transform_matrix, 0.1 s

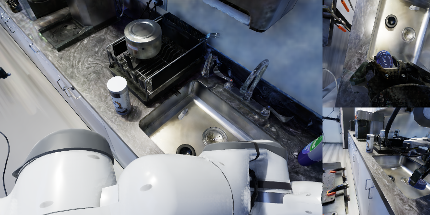R 505 -300 51, 5 26 -96, 98 16 9, 58. Camera 227 -191 798, 40 36 -84, 68 -74 1
matrix: -0.182 0.982 0.046 0.505 0.951 0.164 0.262 -0.300 0.250 0.092 -0.964 0.051; gripper: 0.058

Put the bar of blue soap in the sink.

matrix: -0.162 0.986 0.034 0.521 0.962 0.150 0.228 -0.275 0.220 0.070 -0.973 0.044; gripper: 0.018
